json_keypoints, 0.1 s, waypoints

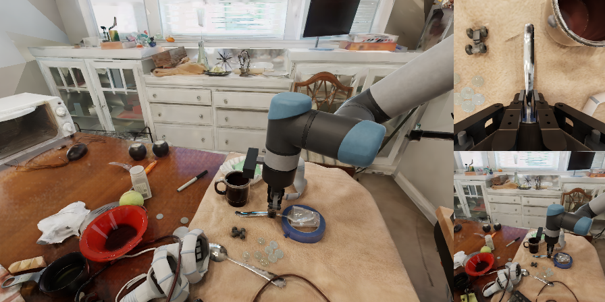R 534 65 39, 1 0 -100, 31 -95 0, 10. Camera 437 448 451, 45 -73 -52, -85 -52 -1
{"arm": {"points": [533.5, 65.6, 159.0, 529.6, 79.5, 38.9, 538.8, 51.2, 39.0]}}

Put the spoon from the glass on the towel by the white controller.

{"arm": {"points": [537.3, 67.2, 170.0, 543.9, 80.1, 50.4, 550.2, 61.0, 50.4]}}
